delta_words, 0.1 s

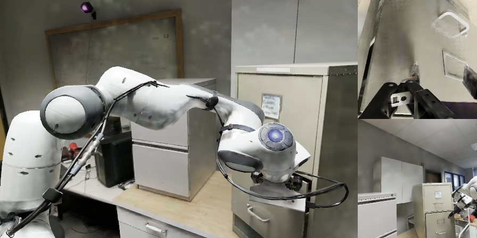R 303 410 700, 30 72 63, -90 -1 44, 65. Camera 795, -1 23 97, 100 3 0

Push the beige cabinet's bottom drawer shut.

R right 35 up 16 away 18 tipaway 1 cw 1 tipright 3 close 1
